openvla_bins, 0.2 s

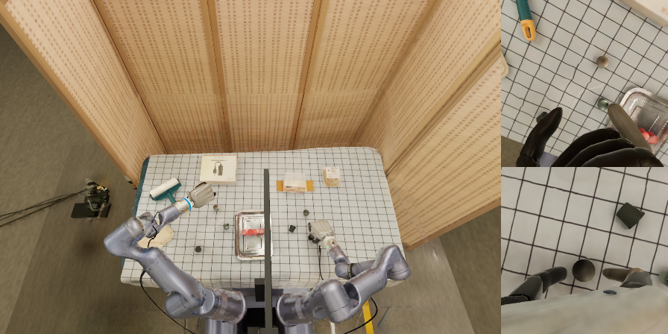R 300 334 1381, -32 54 78, -21 -84 50, 42, tips -3 93 121, -16 127 141, -25 79 102, -36 78 79, -53 79 71. L -214 128 1269, -2 44 90, 89 -39 22, 43, tips 36 89 119, 61 125 135, 54 76 86, 61 79 67, 72 81 52. Camera 1416, -2 -51 -86

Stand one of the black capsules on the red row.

129 134 139 128 128 128 118 128 128 128 128 128 128 128 128 128 128 128 128 128 128 128 128 128 128 128 128 128 121 128 128 128 128 128 128 128 128 128 128 128 128 128 128 128
